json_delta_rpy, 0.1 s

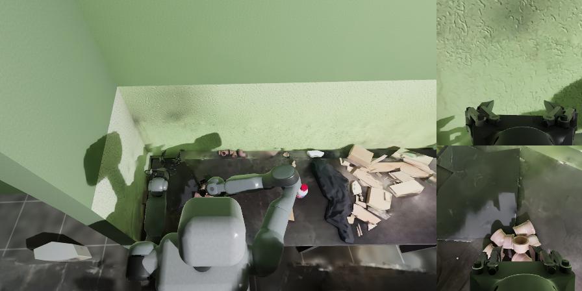R 434 23 101, 26 25 -93, 54 -84 -7, 47. L 653 219 219, 95 -13 -28, -14 -99 -1, 89. Camera -87 -47 1479, 53 -1 -85, -2 -100 1

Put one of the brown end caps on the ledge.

{"right": {"position": {"x": 0.4, "y": -2.4, "z": -1.8}, "rotation": {"roll": 3.6, "pitch": -0.2, "yaw": 2.3}}}
